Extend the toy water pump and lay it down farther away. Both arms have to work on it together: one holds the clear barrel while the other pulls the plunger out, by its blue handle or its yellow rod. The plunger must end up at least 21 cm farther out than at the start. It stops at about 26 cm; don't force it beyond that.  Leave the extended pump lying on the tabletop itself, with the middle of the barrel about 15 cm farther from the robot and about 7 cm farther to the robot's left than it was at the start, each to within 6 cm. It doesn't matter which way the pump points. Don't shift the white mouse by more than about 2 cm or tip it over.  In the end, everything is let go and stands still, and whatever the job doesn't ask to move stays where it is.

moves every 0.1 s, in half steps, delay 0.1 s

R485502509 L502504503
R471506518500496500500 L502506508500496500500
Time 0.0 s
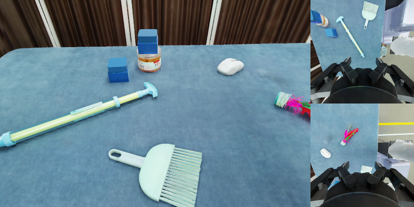C542 R564515305497600498494498400085e560428189 L436513309499600500497500400085e435429190

R438512537500492500500 L507514515500492500500
R411520554500488500500 L510520520500488500500
R385530572498486501500 L514532527500484500500
R366540584497484499500 L517538532497480499500
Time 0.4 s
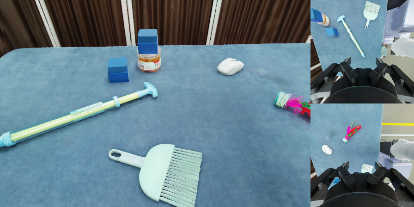C542 R556516310498600500499500400085e560427192 L436513310499600501500501400085e435428191

R359548591496484500500 L521548534497478499500
R356554594496482500500 L521552534497476499500
R357560596496480500493 L520558537499476498493
R360564597496480500493 L519564535498474497493
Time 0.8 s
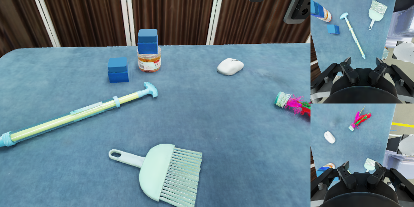C542 R536521321499600501510501401084e559422208 L438519315498600501509501400084e436426198

R362572596496480500492 L518572534498472497492
R363578595496478500500 L517580532498472497500
R370590593496476498494 L518592529498470497494
R376598592496474498500 L517600527498468497500
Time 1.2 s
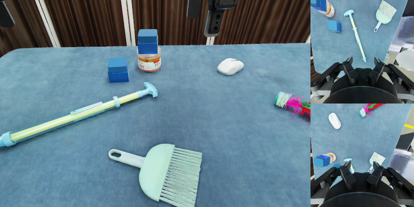C542 R516530333498600501523501403074e555421228 L440528320499600501521501402074e437423207

R383612588498472497492 L516616523497466499493
R389624584498470497500 L516626523497464499500
R407628570498470497495 L513630518496466498495
R421628559499470498500 L511632514498466497500
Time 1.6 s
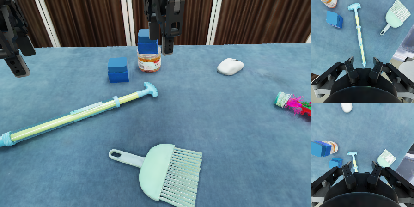C542 R500544343499600501538501408066e550426249 L442543324499600501536501407067e438421221

R442614547499480498500 L509618511498476497500
R457598538499486498500 L507604508499484498500
R473574528499492498500 L507578503499490498500
R481556523 L505560501
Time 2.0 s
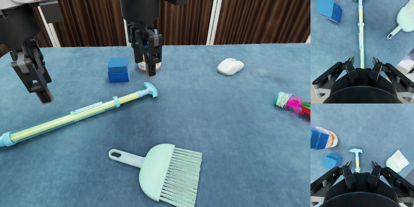C542 R491561349500600499547500412064e545434264 L443561326500600500547500412065e438422237

R490536518 L503536501
R495522515 L502520499
R497512511 L500510500
R496508509 L500506500
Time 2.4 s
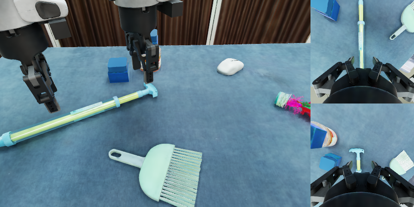C542 R490565350500600499548499412064e544437268 L443565326501600500548500412065e438422242

R497510507 L502506499
R498510504 L502506499
R498510504 L502506499
R499506503 L499506498
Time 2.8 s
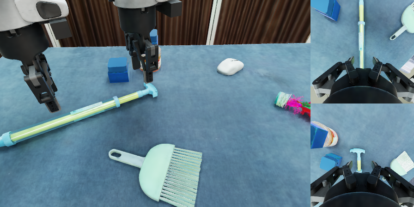C542 R490565351500600500549500413064e544437269 L443565326501600500548500412065e438422242

L499504498
hold
hold
hold
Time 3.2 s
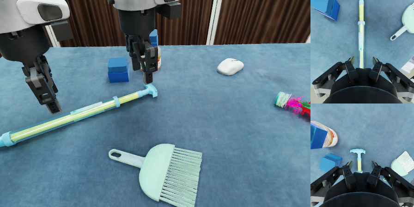C542 R490566351501600500548500412064e543438269 L443566326500600500548500413065e438423243

hold
hold
R494512501500498500486 L494514501500500500493
R487528506500496500486 L489528502500498500493
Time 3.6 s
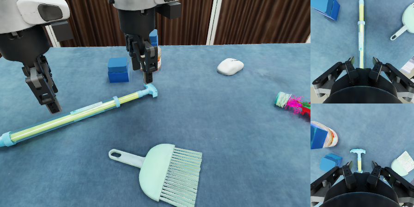C542 R490566351501600500548500412062e543438270 L443566326500600500548500412063e438423243

R480552510500496500490 L485552502498496501500
R478572514498494501500 L482570501498494501500
R482580513 L488578503
R488580512 L492578502
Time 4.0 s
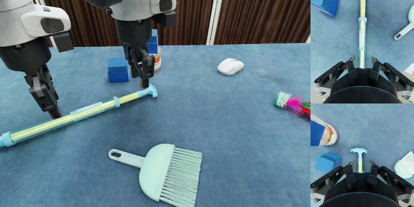C542 R487573352501600500550500414050e541441273 L441573326499600501550501413058e437425250

R495564510 L493566504
R496548509 L494552506
R495530508 L495534510
R495518508 L494522513
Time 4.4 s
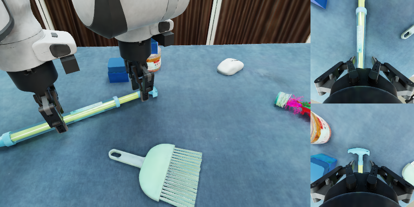C542 R487582352500600499551499414050e540446278 L441581325500600500550500414058e436427258

R496508505 L494512513
R498504504 L494506513
R498502504 L493502511
R500502504 L495500510
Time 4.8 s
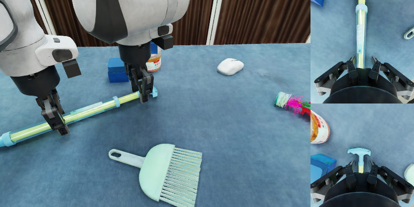C542 R487583352500600499551499414050e539447279 L441583325500600500550500414058e435429260

R500502504501502502460 L494502509500500500460
R499502503501502502460 L494502509500500500460
R498502501500500500460 L495502508500500500460
R499502498500500500463 L499502505500500500460
